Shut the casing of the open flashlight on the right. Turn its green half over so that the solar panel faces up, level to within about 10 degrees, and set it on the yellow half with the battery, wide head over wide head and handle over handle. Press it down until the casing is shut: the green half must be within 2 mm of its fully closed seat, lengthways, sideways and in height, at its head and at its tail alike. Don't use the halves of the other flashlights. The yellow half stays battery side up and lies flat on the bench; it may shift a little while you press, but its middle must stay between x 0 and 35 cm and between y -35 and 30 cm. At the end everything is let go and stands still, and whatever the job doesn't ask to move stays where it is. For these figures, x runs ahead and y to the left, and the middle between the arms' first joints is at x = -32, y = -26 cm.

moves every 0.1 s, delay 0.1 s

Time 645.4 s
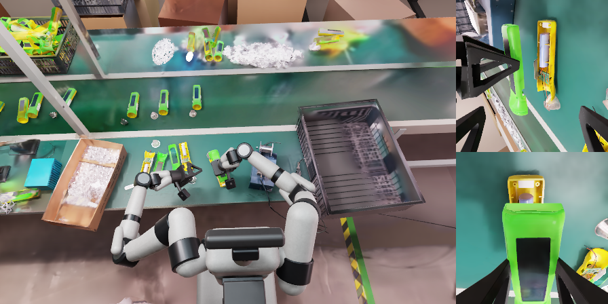C561 R488806393483596521407492463040e566744338 L462796383574558535443581488086e412751290

R502510500501500497490 L497500502
R502510499 L497500501
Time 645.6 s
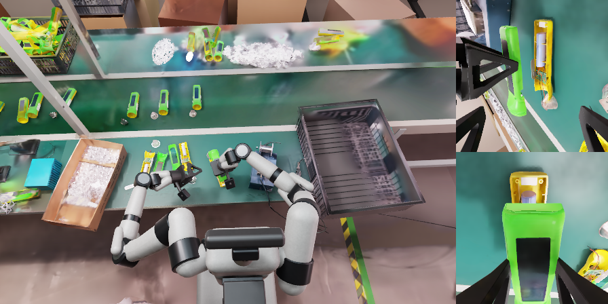C561 R489807394486596522407495463040e565744338 L462796383574558535442581488086e412751290

R500508498500500498490 L497501501501499502500
R500508498 L497501501
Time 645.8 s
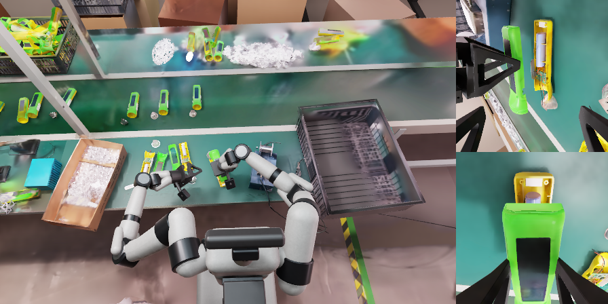C561 R489808394487596523407496463040e564744338 L462797383574558535442581488086e412751290

R499507499500499498490 L497501501
R500507499 L497501502
